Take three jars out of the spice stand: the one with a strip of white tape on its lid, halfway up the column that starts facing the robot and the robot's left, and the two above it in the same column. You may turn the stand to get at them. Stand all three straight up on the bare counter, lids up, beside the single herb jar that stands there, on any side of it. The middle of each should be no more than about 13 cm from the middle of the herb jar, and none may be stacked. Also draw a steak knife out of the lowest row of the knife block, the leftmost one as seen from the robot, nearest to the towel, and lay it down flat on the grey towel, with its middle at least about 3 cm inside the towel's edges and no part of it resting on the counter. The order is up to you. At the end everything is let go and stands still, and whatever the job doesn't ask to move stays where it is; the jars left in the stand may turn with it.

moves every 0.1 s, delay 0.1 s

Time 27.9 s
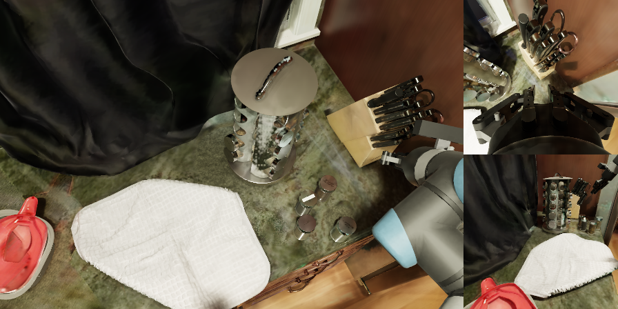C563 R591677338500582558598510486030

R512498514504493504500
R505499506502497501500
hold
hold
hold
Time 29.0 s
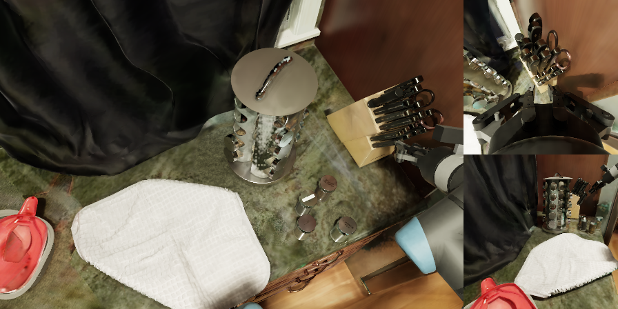C563 R594680344496566575599513494030

R500513505519501500500
R499513507512501500500
R499514508506501500500
R498514509
R497514509
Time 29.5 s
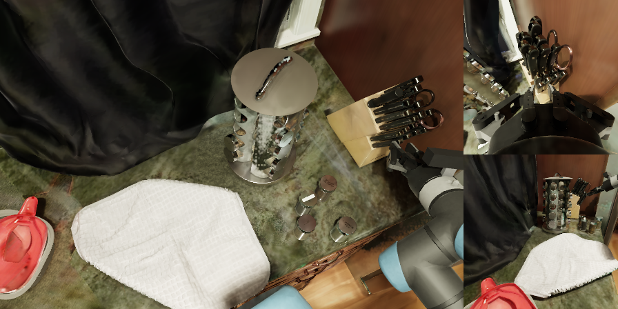C563 R594685347498551586599513495030

R494513508500500501494
R493512507500500501494
R493511506500500501495
R494510507
R496507505
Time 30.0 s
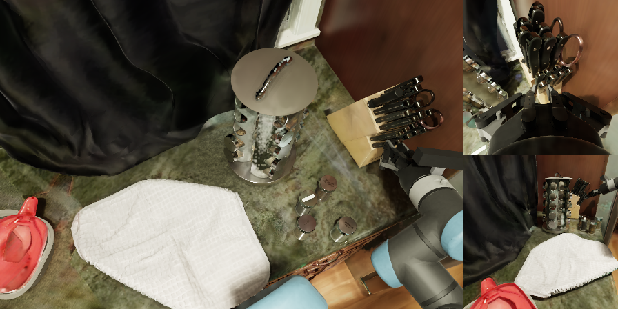C563 R592690350498551586599514495024

R497504503
R499502501
R499502501
R500501500500500500476
R500500500500500500476
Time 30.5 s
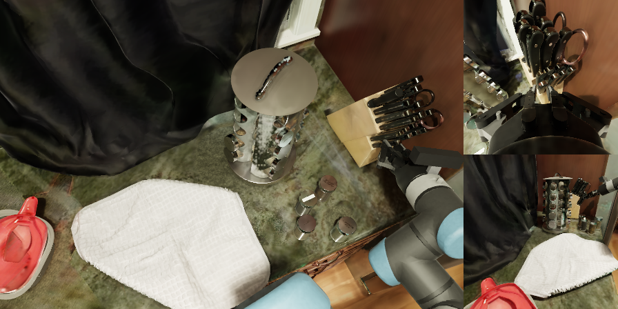C563 R592691351497551586599514495022

R500500500500500500479
R500500500500500500480
R500500500500500500480
R500500500500500500480
R501489495
R503477491
R505463486
